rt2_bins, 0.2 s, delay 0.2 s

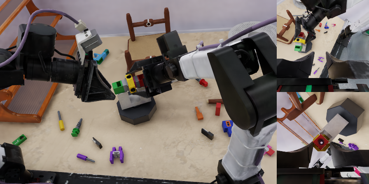R 297 -15 138, 36 69 -63, -66 -29 -69, 60. L 168 12 250, 32 -81 -49, -87 -46 18, 45. Camera -250 -196 701, 65 21 -73, 14 -98 -16

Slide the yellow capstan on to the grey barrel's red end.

0 128 128 124 128 128 128 121 128 128 128 128 128 128 125
